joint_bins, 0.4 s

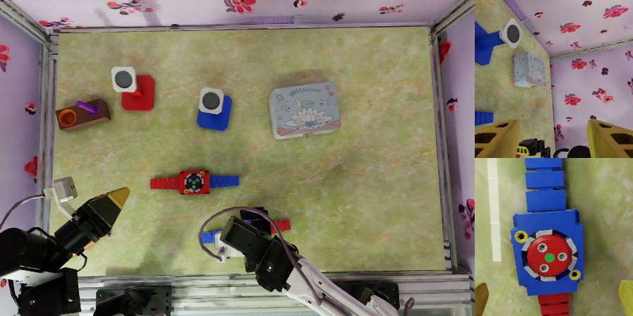R joints 57 99 67 -48 -3 -37, 178 -10 68, 4 17 -98, 99 9 5, 92. L joints 19 57 37 -4 64 -53, 298 244 266, 67 -72 -17, -8 -31 95, 46. Camera 307 20 862, 9 0 -100, -2 -100 0

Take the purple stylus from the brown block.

128 129 129 127 128 128 254 131 172 176 74 102 187 124
